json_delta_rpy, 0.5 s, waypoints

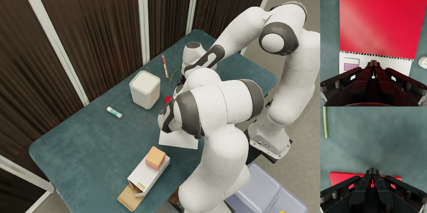R 456 -139 43, -10 10 -99, -71 -70 1, 1. L 338 40 45, 3 -6 -100, -72 -70 2, 1. Camera 1 499 1107, 39 -36 -85, -68 -74 0

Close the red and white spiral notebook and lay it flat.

{"right": {"position": {"x": 2.2, "y": 5.6, "z": 2.8}, "rotation": {"roll": 1.8, "pitch": -0.3, "yaw": 0.5}, "grip": 0.00}, "left": {"position": {"x": 0.3, "y": -2.8, "z": 1.6}, "rotation": {"roll": 0.0, "pitch": -1.0, "yaw": 0.8}, "grip": 0.00}}
